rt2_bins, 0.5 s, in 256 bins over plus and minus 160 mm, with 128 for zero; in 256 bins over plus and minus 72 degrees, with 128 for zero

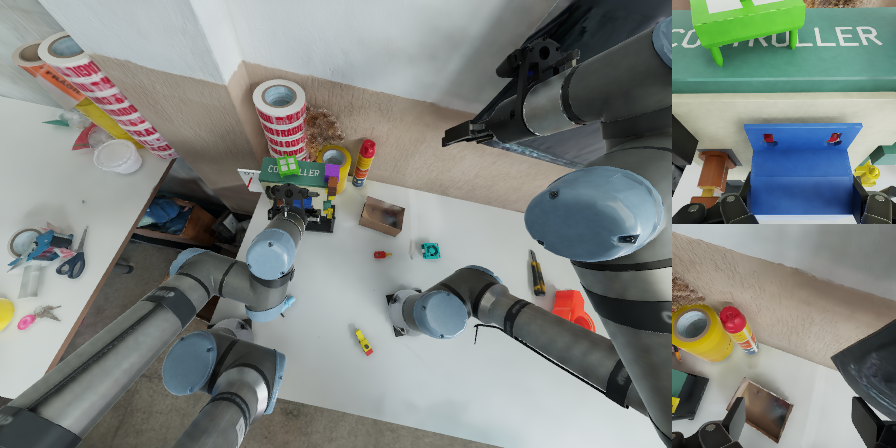R 374 -363 425, 49 0 -87, 1 -100 1, 87. L 359 31 200, 66 -15 -74, -22 -98 1, 72. Camera 69 6 762, 37 -13 -92, -15 -99 7

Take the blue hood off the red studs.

0 128 128 128 128 128 128 2 115 131 130 128 128 128 160
